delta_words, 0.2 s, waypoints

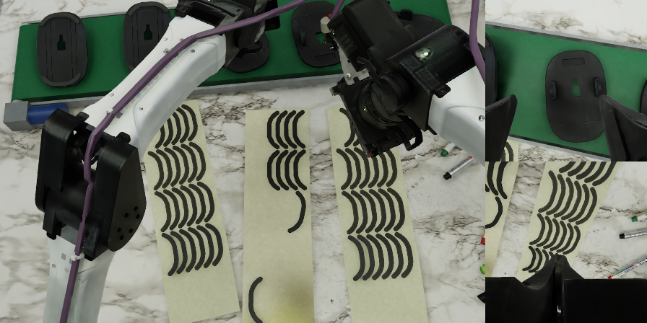R 107 712 316, -12 95 29, 92 0 39, 0. L -96 744 555, -23 62 75, 97 8 24, 86. Camera 852, -9 92 38, 100 9 0

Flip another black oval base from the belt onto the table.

R right 0 tipaway 0 L right 12 up 11 away 16 tipaway 8 ccw 4 tipright 1 open 1
